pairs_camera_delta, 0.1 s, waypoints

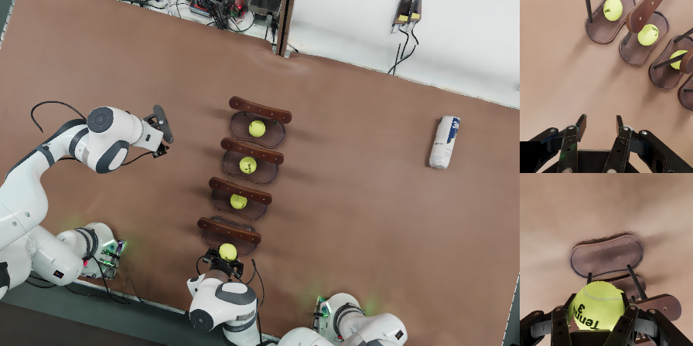R -117 287 1216, 11 -29 95, -89 -45 -3, 64. L -341 -110 1189, 17 6 98, 36 93 -12, 46. Camera 1436, 1 -6 -100

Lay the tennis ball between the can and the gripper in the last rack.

R: position x=-21 y=+4 z=+41 rotation rx=-1.0 ry=-0.6 rz=-3.2 grip=-40 | L: position x=+0 y=-1 z=+0 rotation rx=+0.0 ry=+0.0 rz=+0.6 grip=-1
